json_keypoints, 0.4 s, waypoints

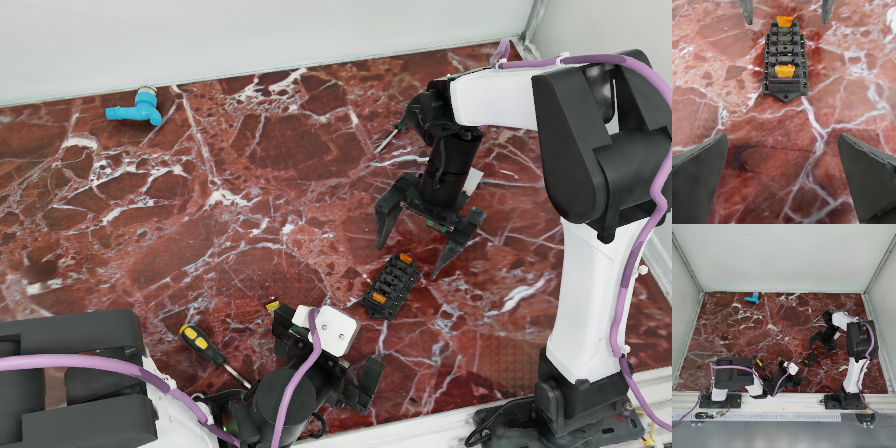R 264 -187 44, -24 24 -94, 70 72 1, 82. L 151 -69 47, 70 -68 -22, -70 -72 -1, 89. Camera -118 -3 724, 55 -11 -83, -19 -98 0
{"right": {"points": [292.7, -215.6, 156.3, 228.1, -223.3, 43.2, 299.3, -149.8, 43.8]}, "left": {"points": [67.3, 12.3, 73.7, 113.1, -108.5, 47.1, 189.3, -30.4, 47.7]}}

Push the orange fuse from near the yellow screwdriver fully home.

{"right": {"points": [295.2, -215.5, 119.4, 233.7, -219.8, 7.1, 296.1, -155.3, 6.3]}, "left": {"points": [67.3, 12.2, 73.7, 113.1, -108.6, 47.5, 189.3, -30.6, 47.9]}}
